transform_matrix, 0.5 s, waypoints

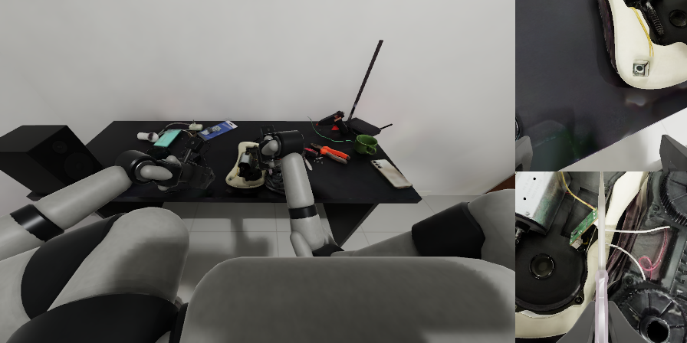R 547 22 130, 60 13 -79, 22 -98 1, 7. L 479 251 134, 61 -28 -74, -42 -91 0, 75. Base. Camera 64 59 571, 70 0 -71, 0 -100 0
right matrix: 0.767 0.221 0.602 0.547 0.181 -0.975 0.128 0.022 0.616 0.011 -0.788 0.130; gripper: 0.007
left matrix: 0.671 -0.419 0.611 0.479 -0.309 -0.908 -0.284 0.251 0.674 0.002 -0.739 0.134; gripper: 0.075
base: 0.000 0.000 0.000

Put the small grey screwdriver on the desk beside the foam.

right matrix: 0.767 0.222 0.602 0.547 0.181 -0.975 0.129 0.023 0.615 0.010 -0.788 0.130; gripper: 0.001
left gripper: 0.076
base: 0.022 0.010 0.030
